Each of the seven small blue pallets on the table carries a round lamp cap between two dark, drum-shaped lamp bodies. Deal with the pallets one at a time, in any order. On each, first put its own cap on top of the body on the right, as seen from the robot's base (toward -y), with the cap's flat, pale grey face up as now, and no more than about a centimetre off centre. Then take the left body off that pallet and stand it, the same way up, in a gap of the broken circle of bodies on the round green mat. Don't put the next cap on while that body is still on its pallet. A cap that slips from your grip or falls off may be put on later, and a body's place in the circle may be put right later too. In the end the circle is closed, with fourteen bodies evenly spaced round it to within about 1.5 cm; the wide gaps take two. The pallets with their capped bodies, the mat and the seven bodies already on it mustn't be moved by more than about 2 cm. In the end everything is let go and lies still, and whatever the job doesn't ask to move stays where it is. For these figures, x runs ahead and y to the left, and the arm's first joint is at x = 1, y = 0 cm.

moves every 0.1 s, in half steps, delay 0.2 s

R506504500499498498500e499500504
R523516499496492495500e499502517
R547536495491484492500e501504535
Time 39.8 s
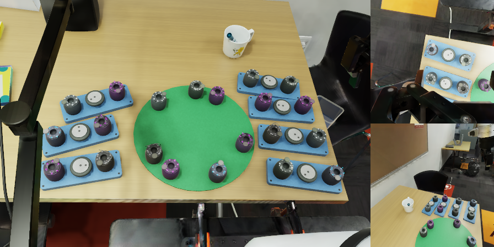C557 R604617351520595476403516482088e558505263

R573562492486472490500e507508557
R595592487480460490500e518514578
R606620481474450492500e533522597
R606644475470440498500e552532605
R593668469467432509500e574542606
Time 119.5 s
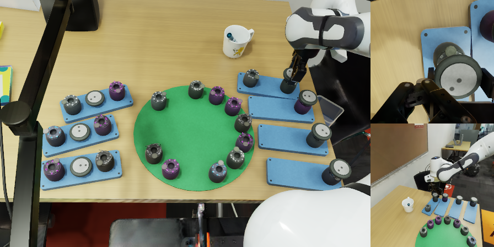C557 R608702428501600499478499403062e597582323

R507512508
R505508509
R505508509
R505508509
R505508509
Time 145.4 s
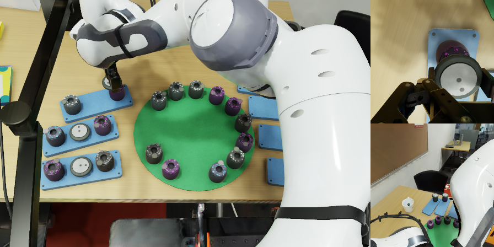C557 R461703412501600498540498408061e534584336

R509508503504494501490
R505508503504494501490
R505506503504494501490
R505506503504494501490
R507506502504494501490
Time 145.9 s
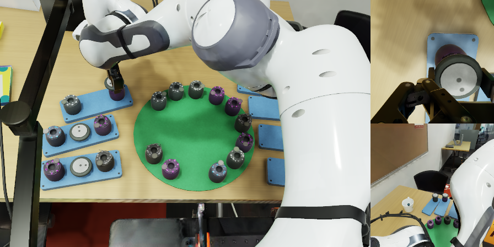C557 R462704412500600499540499408061e535584336

R507502502
R504500501
R504500501
R504498501
R504498501
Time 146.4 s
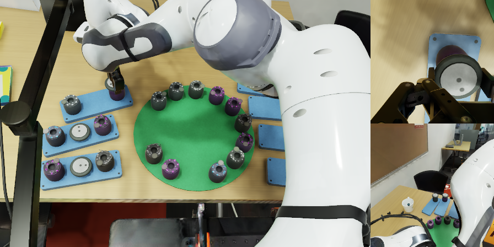C557 R462704412500600500542501409061e536584336

R504498501
hold
hold
hold
hold
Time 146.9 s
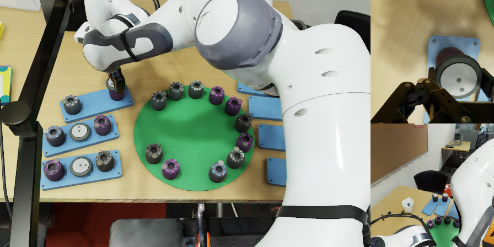C557 R463704412500600501542501409061e536583336

hold
R497500499500500500521
R496502499500500500521
R496502499500500500521
R496500499500500500516
R484492491500500500507
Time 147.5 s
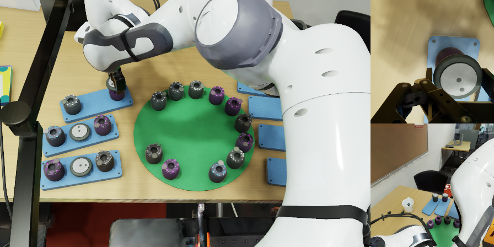C557 R463704412500600501542500409075e536583336

R473484482
R449480473
R428480467
R411486462
R406492458500504500500
